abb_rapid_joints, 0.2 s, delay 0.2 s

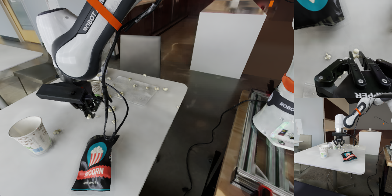R joints 32 40 -2 -98 1 138 95, 590 333 61, 1 0 -100, 92 38 1, 22. Camera 173 530 447, 46 -64 -62, -82 -57 -3
MoveAbsJ [31.7,40.2,-2.5,-97.7,1.4,138.2,95.3], vmax, fine, tool0;
g_MoveTo 21.6;

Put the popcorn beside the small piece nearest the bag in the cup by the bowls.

MoveAbsJ [28.1,36.2,-4.4,-90.4,2.7,126.1,97.6], vmax, fine, tool0;
g_MoveTo 21.4;
